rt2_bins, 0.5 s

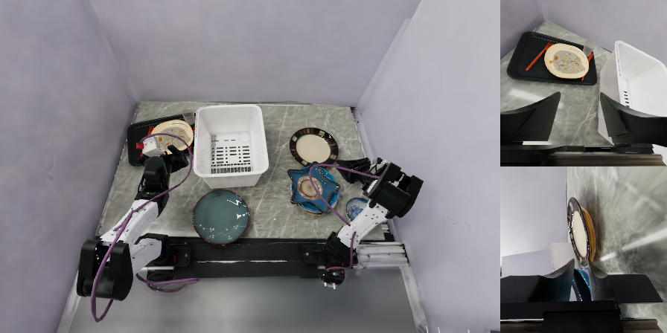R 361 -404 64, 87 37 -32, -25 -22 -94, 30. L 343 292 161, 96 10 -25, 19 -93 33, 86. Camera -174 17 959, 51 -3 -86, -1 -100 3

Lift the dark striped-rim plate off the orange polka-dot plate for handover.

0 128 128 128 129 128 128 166 128 128 128 128 128 128 0
